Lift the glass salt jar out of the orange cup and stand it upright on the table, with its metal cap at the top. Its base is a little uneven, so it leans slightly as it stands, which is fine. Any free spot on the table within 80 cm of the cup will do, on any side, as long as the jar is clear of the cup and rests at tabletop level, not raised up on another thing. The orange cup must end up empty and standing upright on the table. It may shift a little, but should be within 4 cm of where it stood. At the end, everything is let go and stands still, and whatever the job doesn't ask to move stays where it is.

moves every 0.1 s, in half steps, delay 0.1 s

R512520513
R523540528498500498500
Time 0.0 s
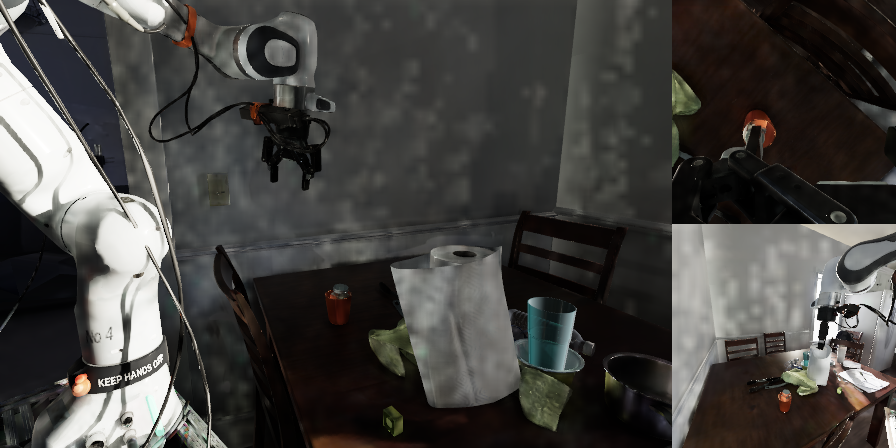C512 R473525459488599511415484550088e399450363

R535562542498500496500
R542574552496500496500
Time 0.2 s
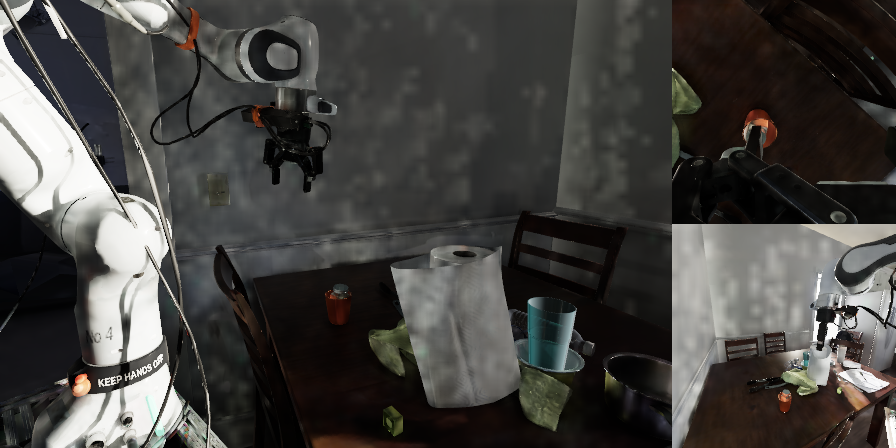C512 R474528460488599511415484550088e400450364

R542576553495498494500
R545576555495498494500
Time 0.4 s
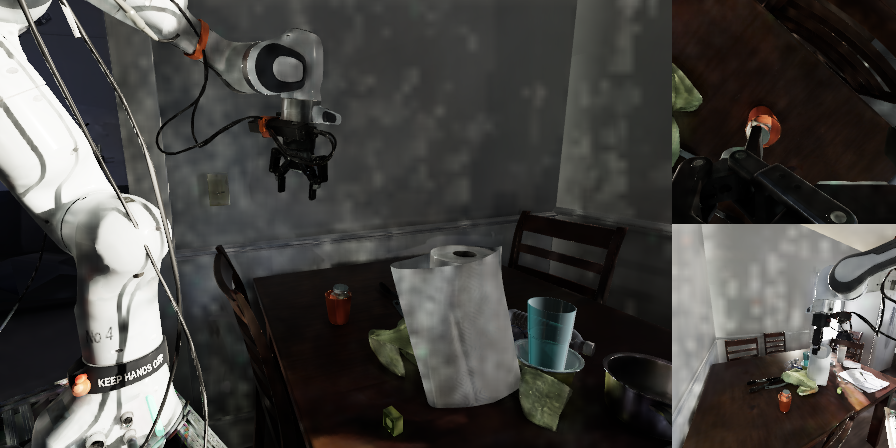C512 R477533463489599511415485551088e403448368

R545574555495498494500
R549572557495498494500
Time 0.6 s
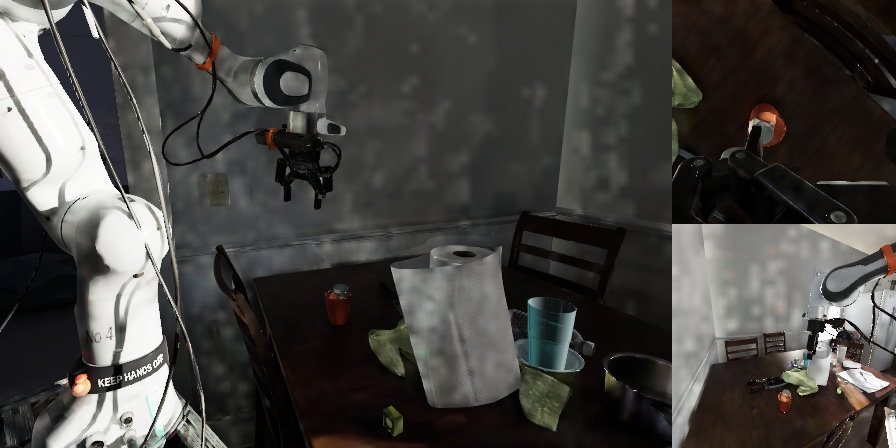C512 R479539467490599510415486551088e407447373

R539550546495498494500
R542550548495498494500
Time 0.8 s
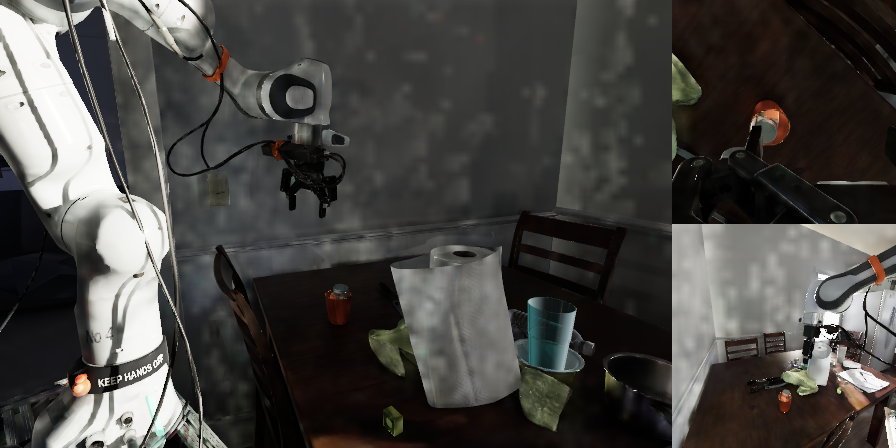C512 R482545470490599509415487551088e410447377

R544554549495498494500
R546562553495498493500
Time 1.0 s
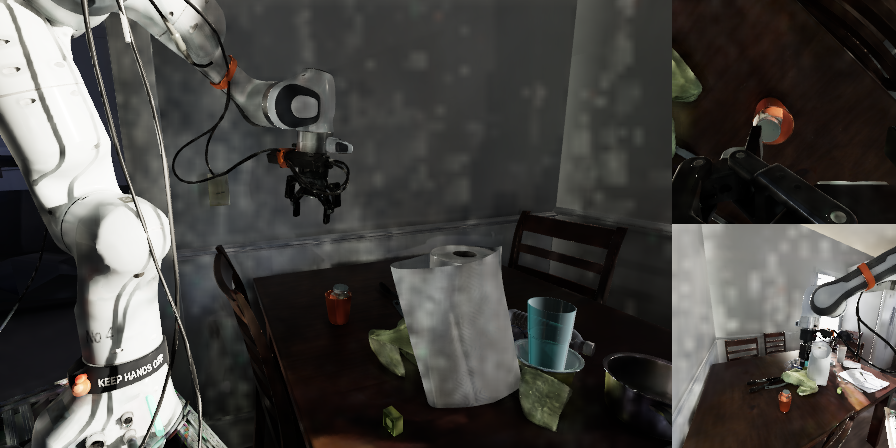C512 R484549473491599508415488551088e414447382

R539550546495500494500
R539556546495500494500
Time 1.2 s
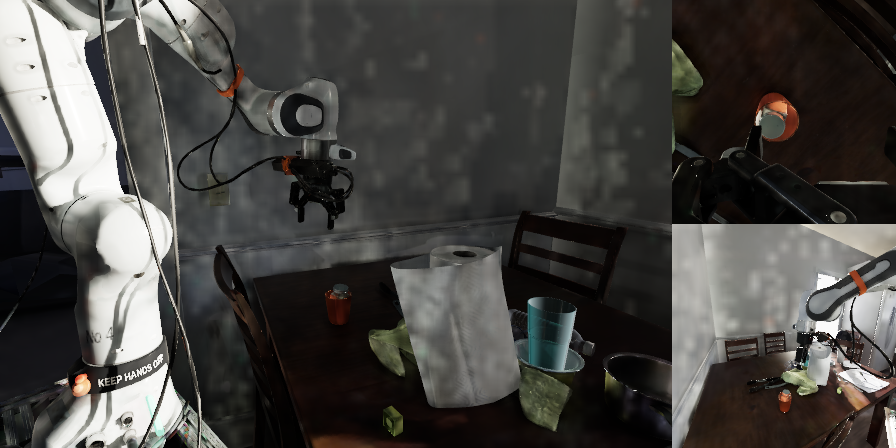C512 R486554475492599507414490551088e417447386

R542560550495500494500
R544568553495500493500
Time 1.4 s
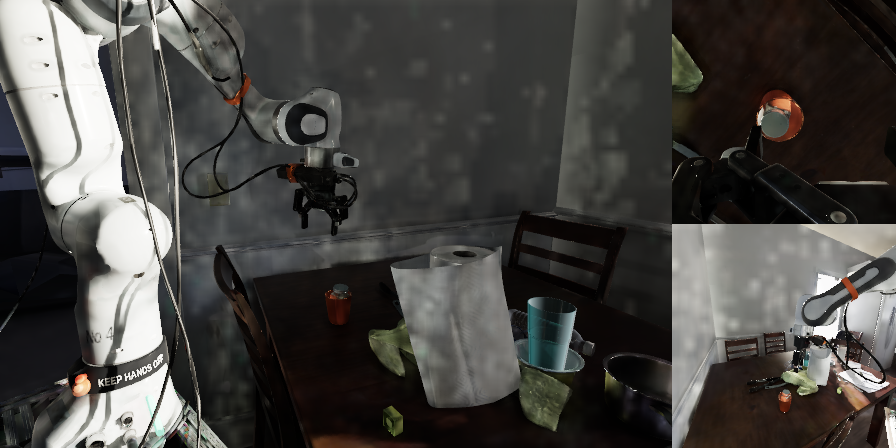C512 R488558478493600506414490550088e420447390

R537554544495502494500
R537560544495502494500
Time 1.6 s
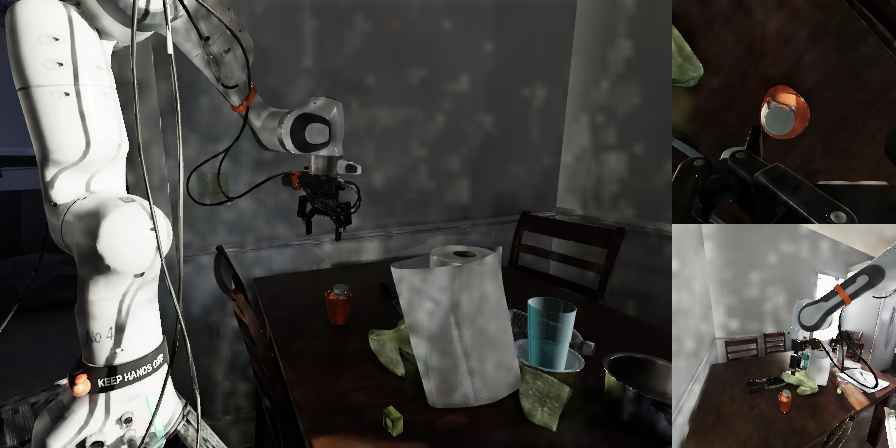C512 R490562480494600506414492550088e422448393

R538564546495502494500
R542574548495502493500
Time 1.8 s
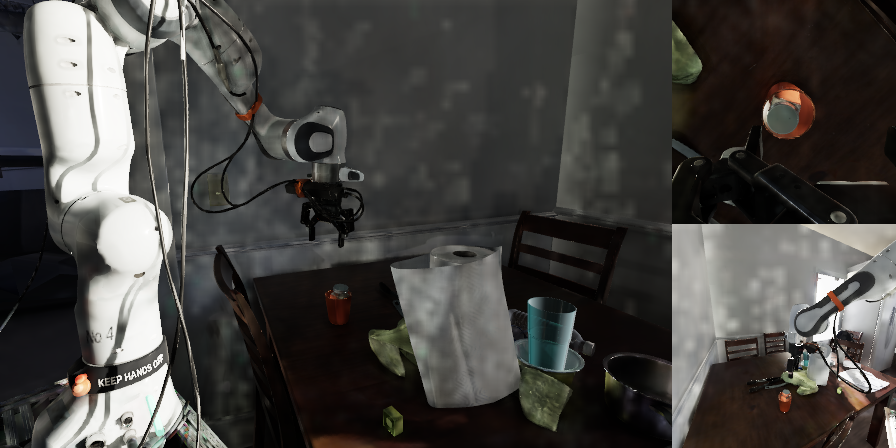C512 R492567482494600505414493550088e426449397

R533560542495502494500
R531564541495502494500
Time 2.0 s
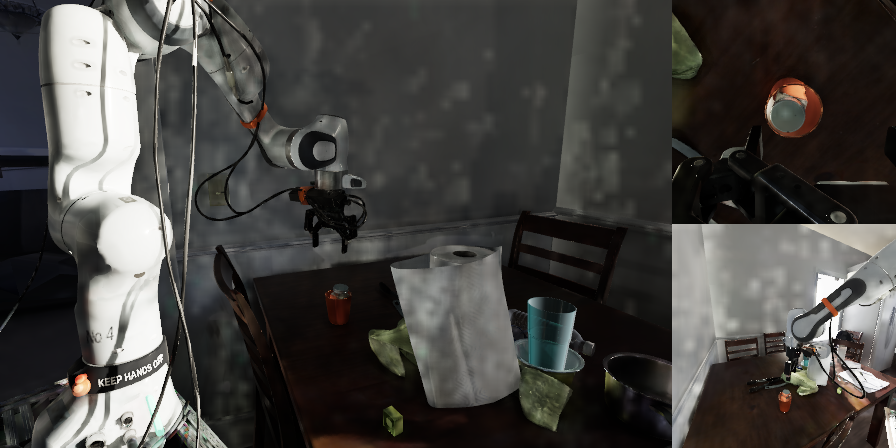C512 R495573485495600504414494550088e430451402

R531560539495502494500
R530558537497502494500
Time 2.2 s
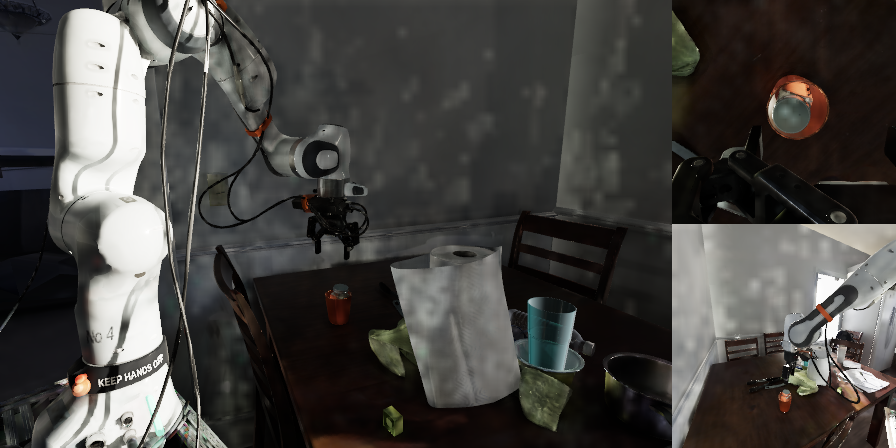C512 R496578487496600502414495550088e433453406

R526548531497502494500
R523542528
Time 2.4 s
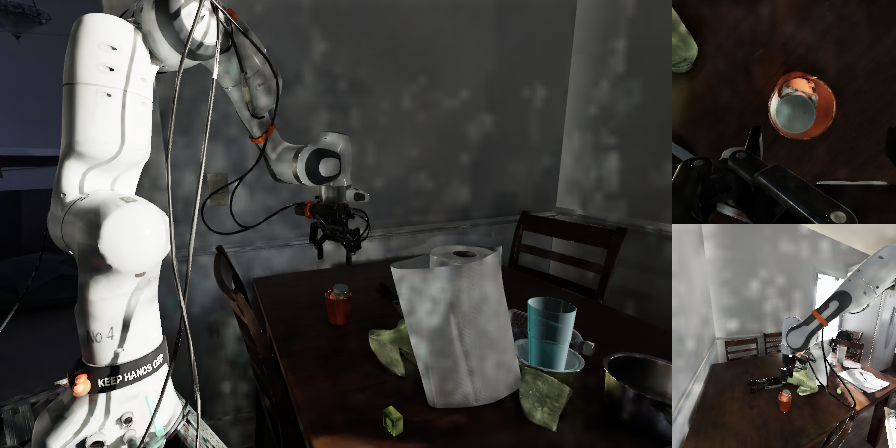C512 R498583488497600502414496551088e435454409

R521534524
R519526522
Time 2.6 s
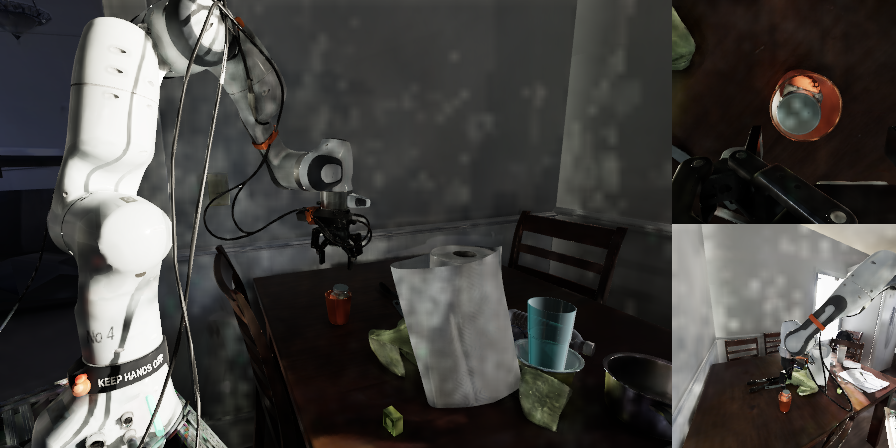C512 R498586489497600501414497551088e436456411

R516522520499502494500
R514518518
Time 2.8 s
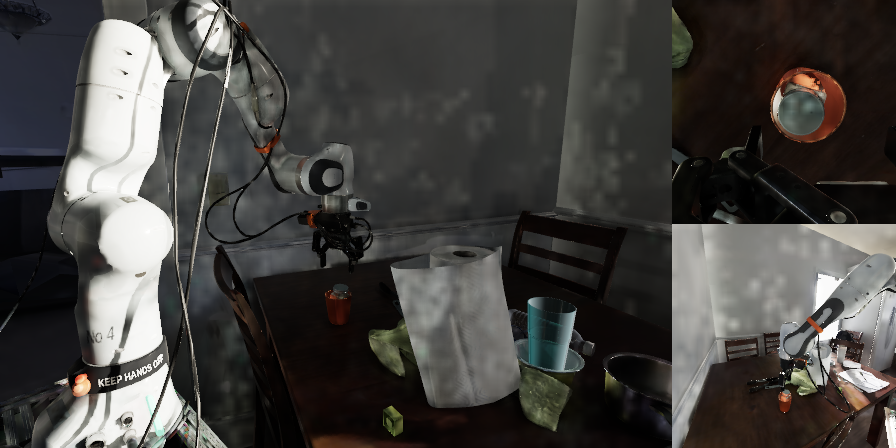C512 R499589490497600501414497551088e438457413

R514514517
R512514517
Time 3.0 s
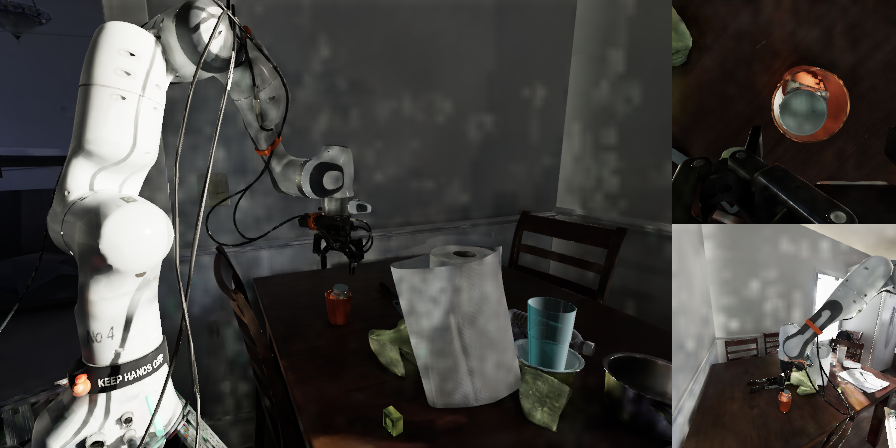C512 R499590491498600501414498551088e439458414

R514514515
R514514515
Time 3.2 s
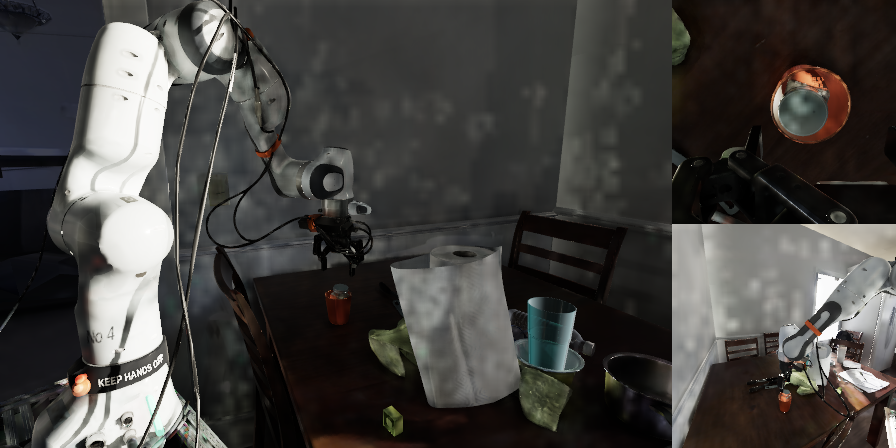C512 R500591491498600501414498551088e439458415

R514510513
R512504513
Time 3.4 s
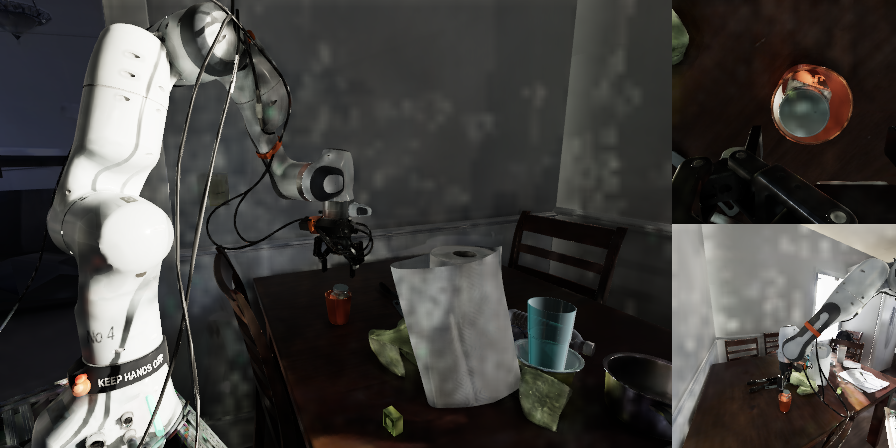C512 R500592491498600501414498551088e440459415

R512500513
R511498511
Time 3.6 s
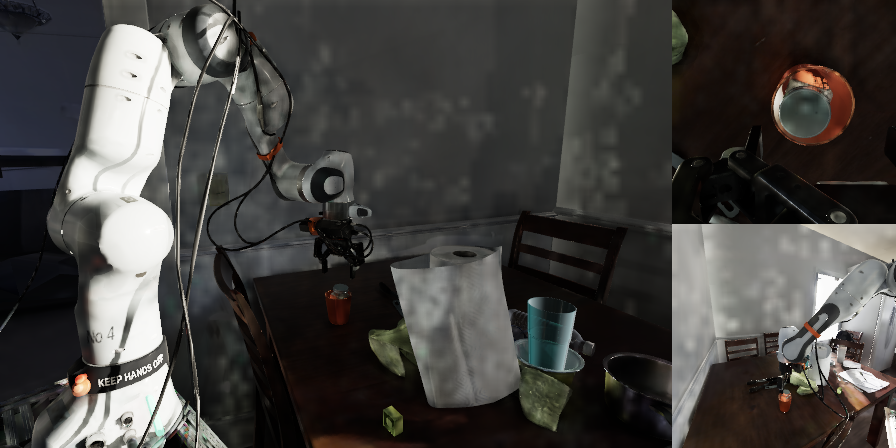C512 R500593491498600501414498551088e440459416

R509498511
R509498509
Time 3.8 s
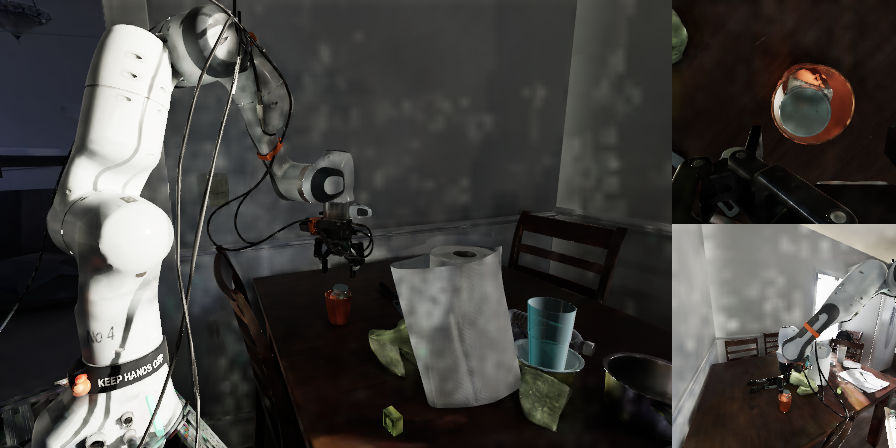C512 R500593492498600501414498551088e440459416

R507500509
R505500506
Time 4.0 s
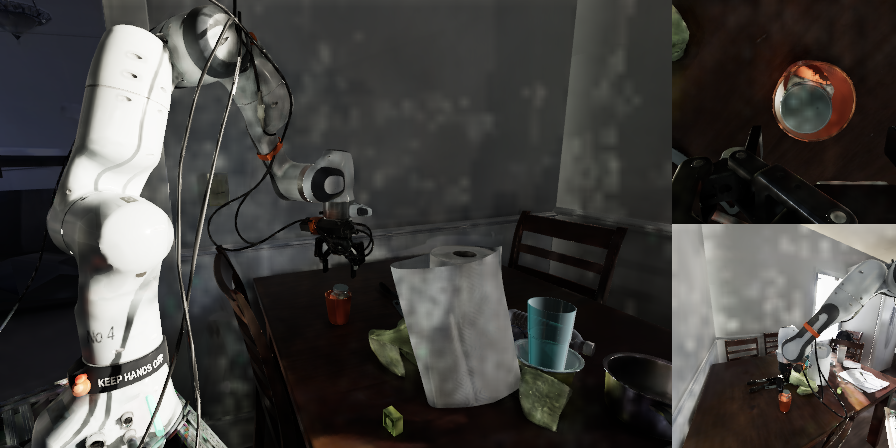C512 R501593492499600501414499551088e440459416

R504500504
hold
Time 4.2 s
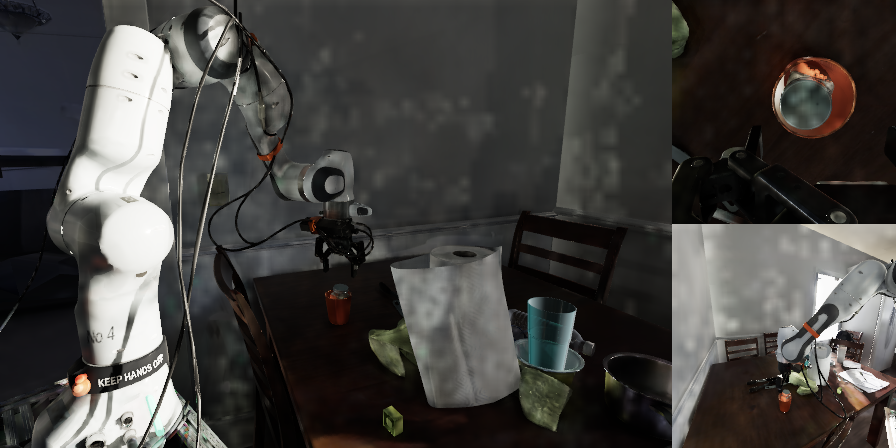C512 R501593493500600501414499551088e440459416

hold
hold
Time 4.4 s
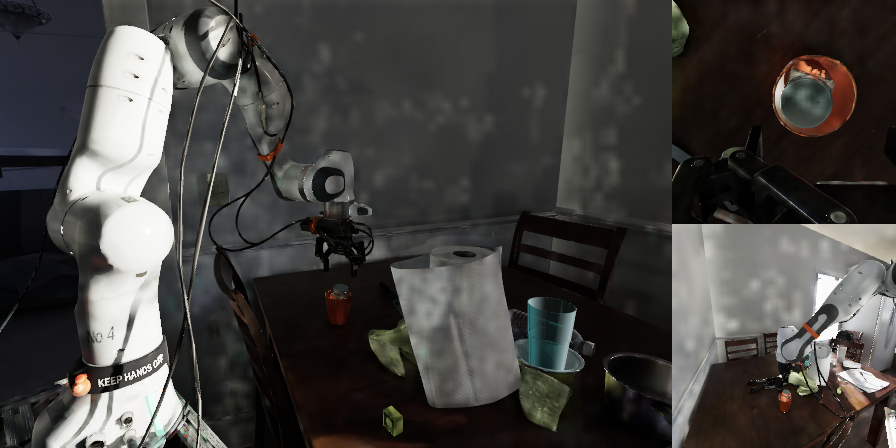C512 R501593493500600501414499551088e440460417

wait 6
R499506488
R499514478
R499524474
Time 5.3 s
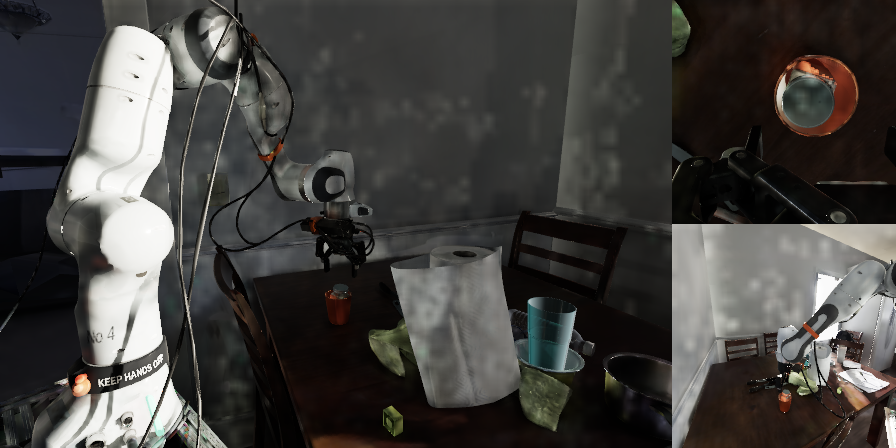C512 R502593493500600501414499552088e440460417

R497532474
R495532478
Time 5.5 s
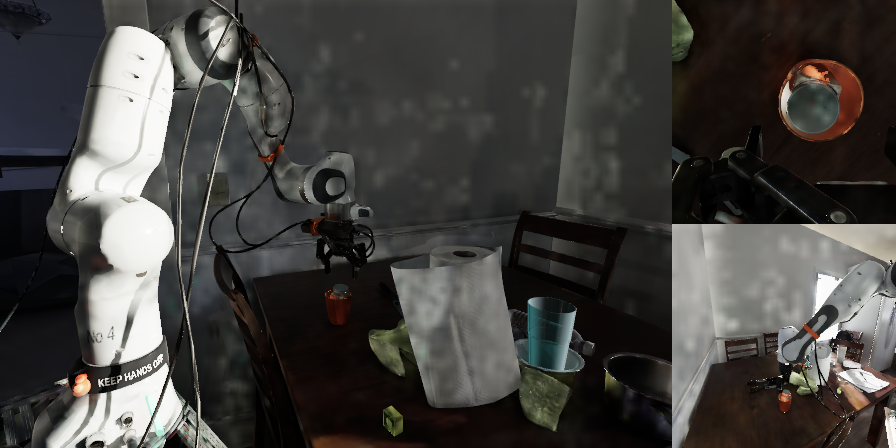C512 R502594491500600500415500552088e441460417

R496530484
R497526488
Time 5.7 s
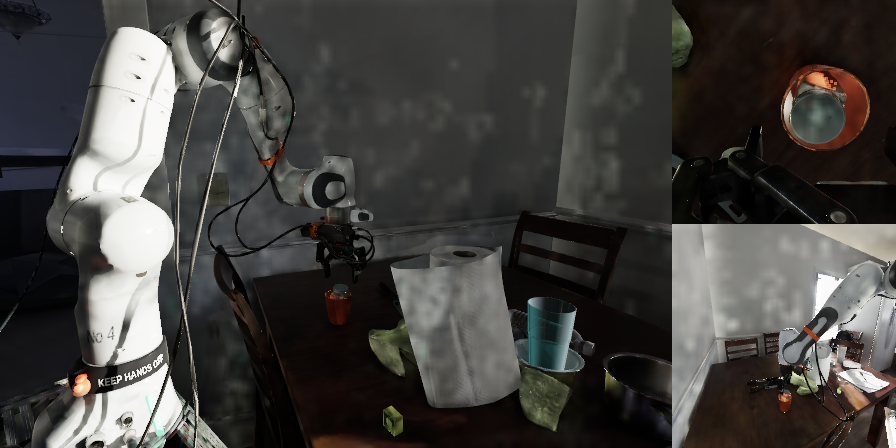C512 R502597490500600500415500552088e441460417

R497522490
R497516490
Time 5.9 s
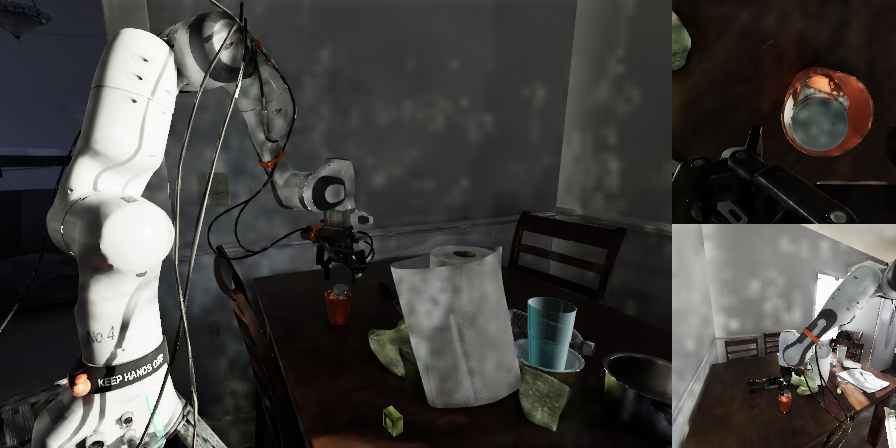C512 R502598490500600500415500552088e442461418

R497516490
R497518490
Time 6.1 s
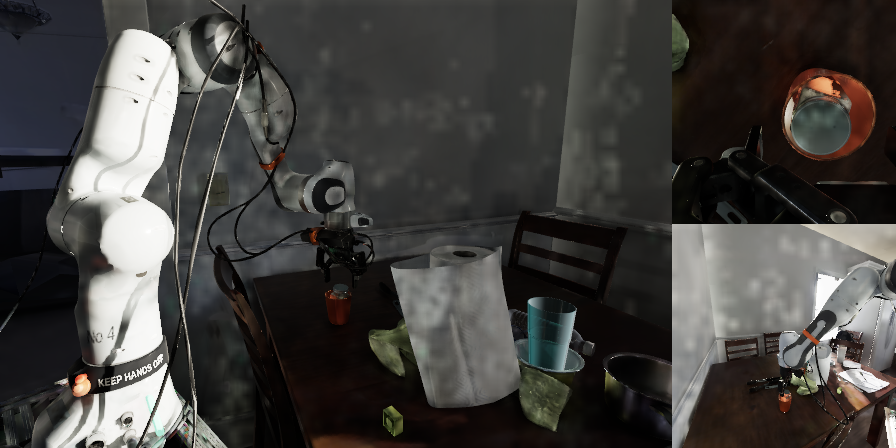C512 R502600490500600500415500552088e442461419

R497516490
R497514492
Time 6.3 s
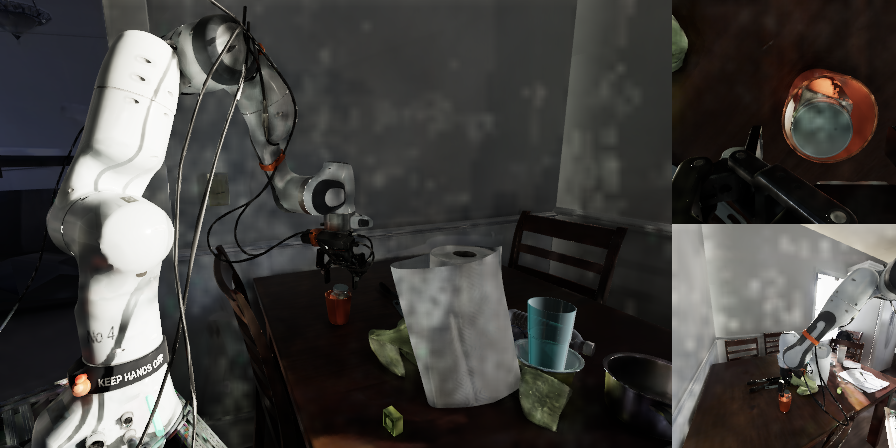C512 R502601490500600500415500552088e443462419

R497510492500496500460
R497506492500496500460
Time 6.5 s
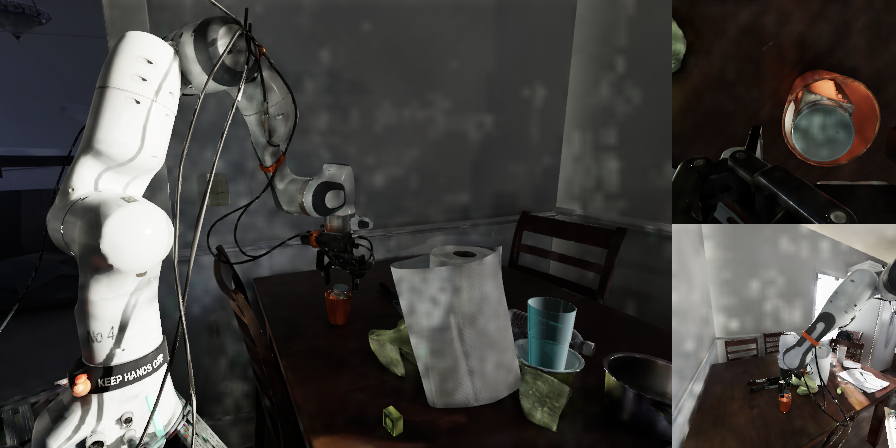C512 R502602490500600500415500552087e443462419

R499502492500496500460
R497502494500496500460
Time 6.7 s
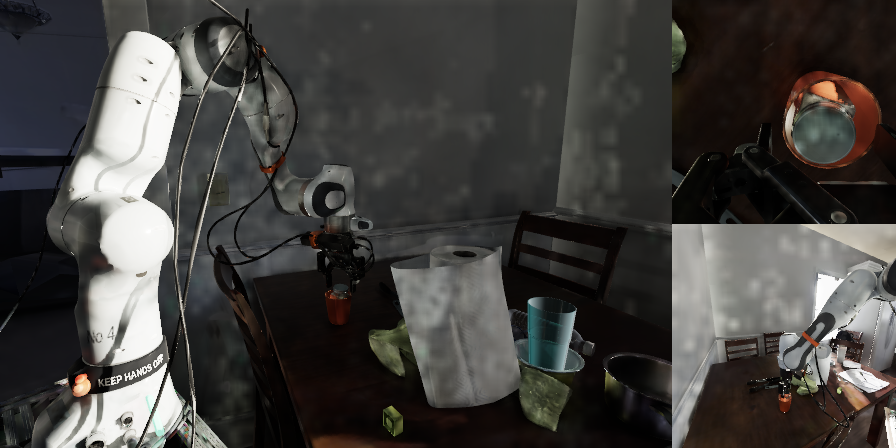C512 R502602490500600500415500552071e443462419

R497502494500498500460
R497502494500498500460
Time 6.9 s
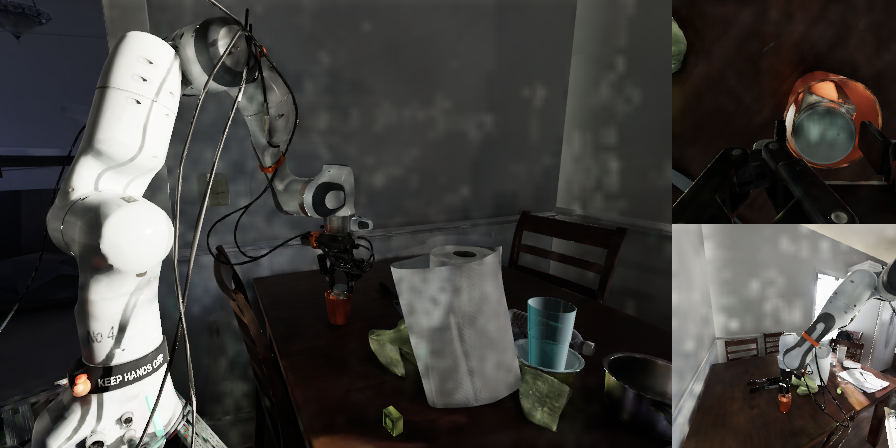C512 R502602490500600500415500552052e443462419

R497502494500498500460
R497502494500498500460
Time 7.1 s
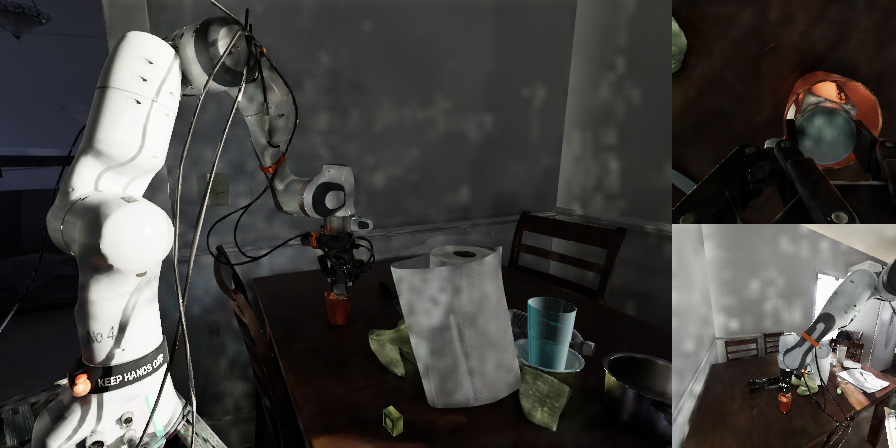C512 R502602490500600500414500552044e443462419

R497502494500498500460
R497502494500500500460
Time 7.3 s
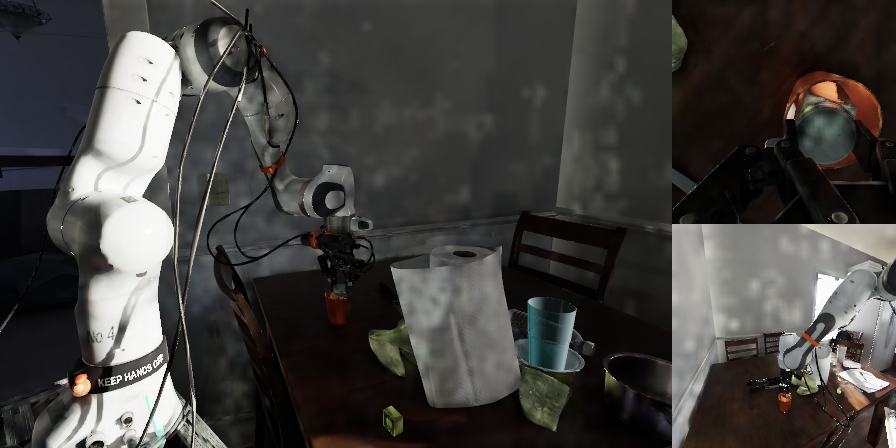C512 R502602490500600500414500551044e443462419

R497502494
R497502494
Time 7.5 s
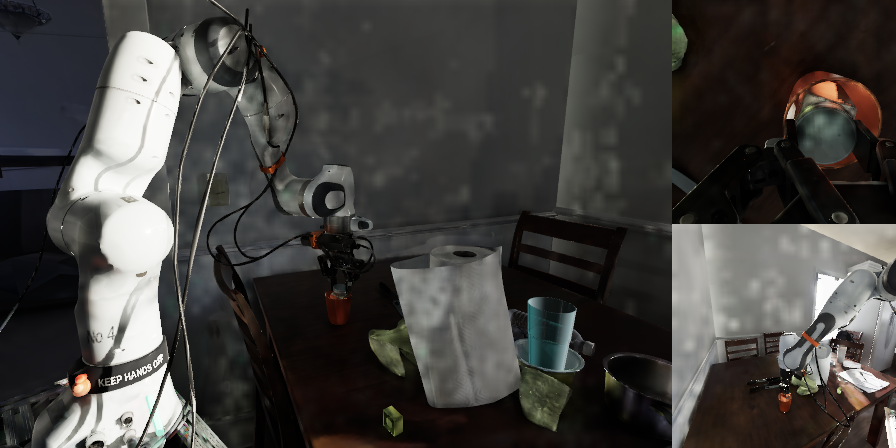C512 R502602490500600500414500551044e443462419

R497502494
R497502494
R497502494
R497502494
R497502494
R497502494
R497502494
R497502494
R497502494
R497502494
R497496494
R497490494
R497472494
R497456494
R497428494
R497402494
R495370493
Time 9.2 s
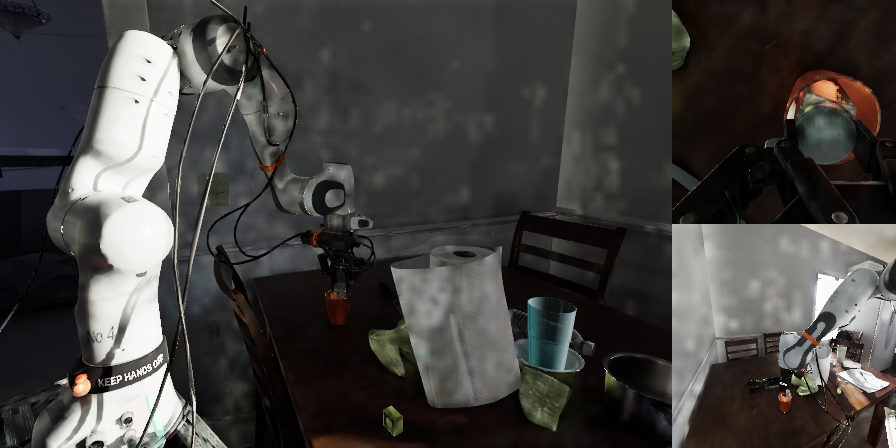C512 R502600490501600500414501551044e442461418

R495348494
R496352482
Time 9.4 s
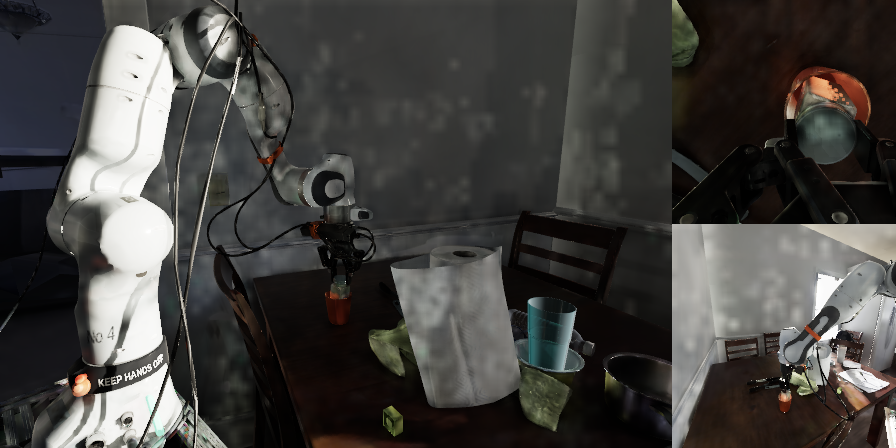C512 R502593490501600500414500551044e440459415

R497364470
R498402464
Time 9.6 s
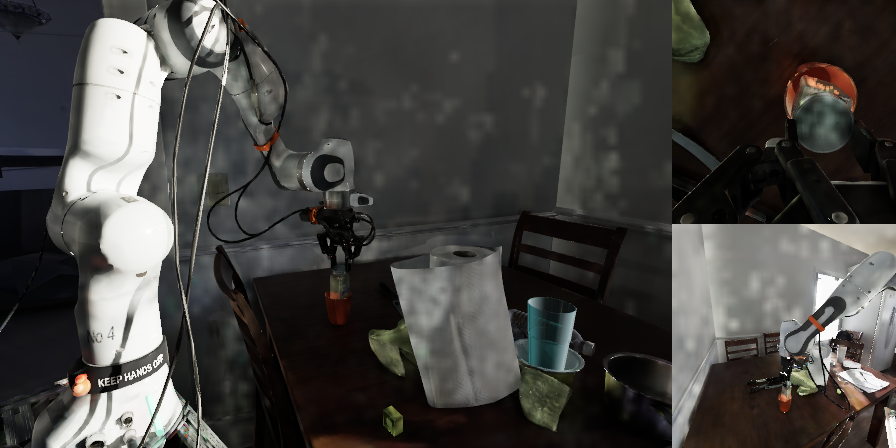C512 R502583489501600501414501551038e436455411

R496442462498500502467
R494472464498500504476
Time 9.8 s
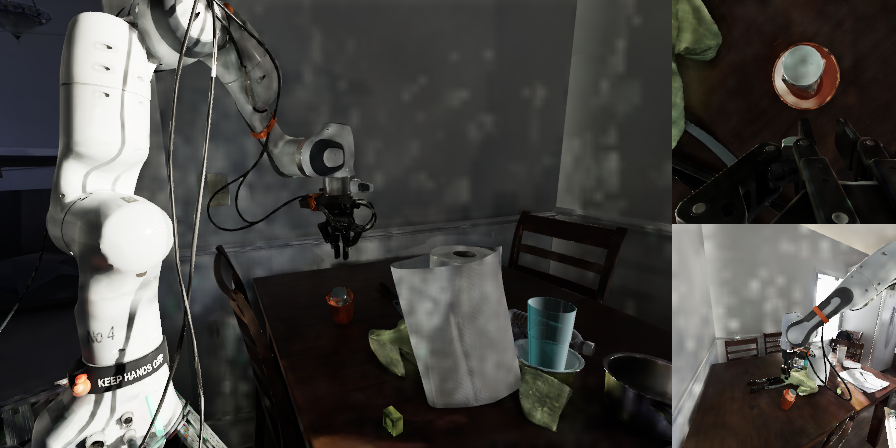C512 R503575487501600501414501551020e433453407

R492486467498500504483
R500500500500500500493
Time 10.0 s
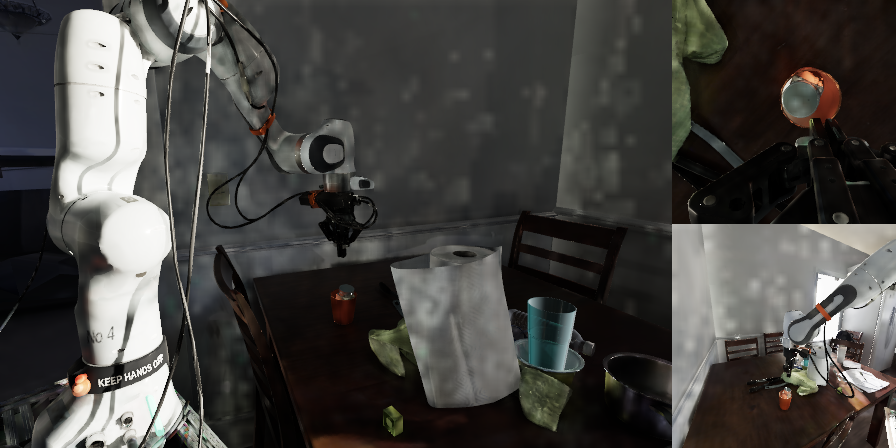C512 R503574485501600501414501551004e433452405

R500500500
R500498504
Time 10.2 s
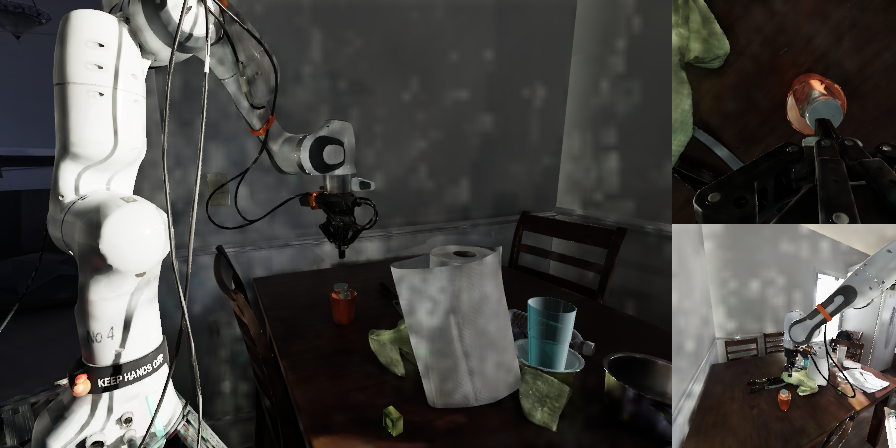C512 R503575484501600501414501551000e433452405

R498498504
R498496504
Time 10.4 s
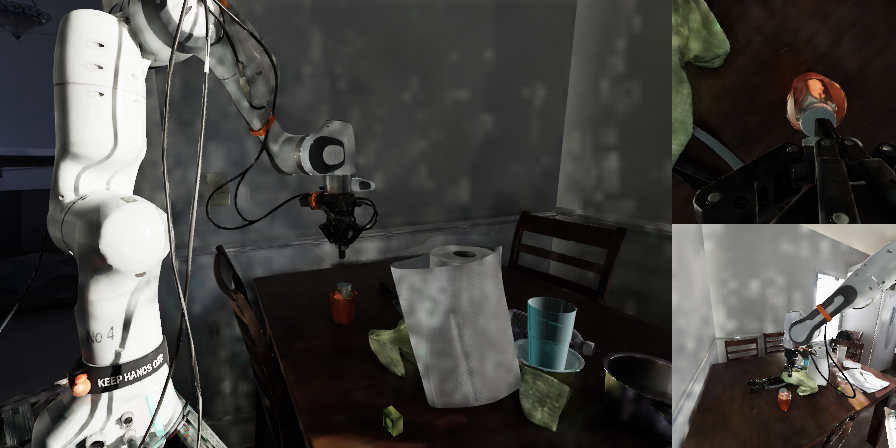C512 R503575484501600501414501551000e433452405

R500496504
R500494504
